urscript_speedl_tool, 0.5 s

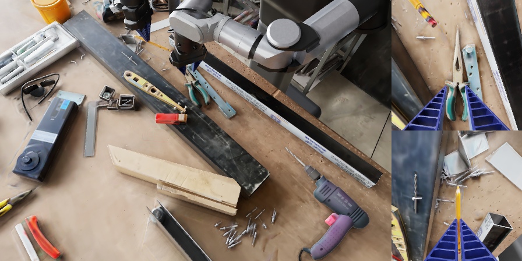R -181 876 820, 5 99 -11, 48 8 88, 6. L -29 899 693, -5 99 11, 91 0 41, 32. Camera 959, 0 89 45, 100 1 0

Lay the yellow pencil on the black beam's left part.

speedl(in_tool([0.000, 0.000, 0.000, 0.00, 0.00, 0.00]), a=5) # right
rq_move(255) # right
speedl(in_tool([-0.010, -0.002, 0.069, 0.01, 0.00, -0.03]), a=5) # left
rq_move(196) # left
